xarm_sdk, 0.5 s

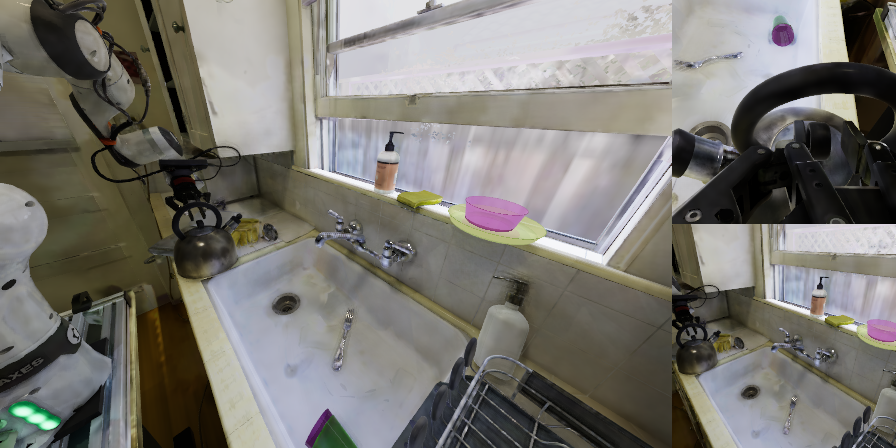R 306 328 187, 2 -85 -53, -99 -9 11, 32. Camera 238 -462 500, 58 67 -46, 76 -65 1
arm.set_servo_cartesian([306.4, 327.7, 186.9, 168.1, -57.4, -74.6])
arm.set_gripper_position(308)

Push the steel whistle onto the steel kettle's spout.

arm.set_servo_cartesian([302.7, 397.7, 243.5, 171.3, -58.4, -77.3])
arm.set_gripper_position(675)
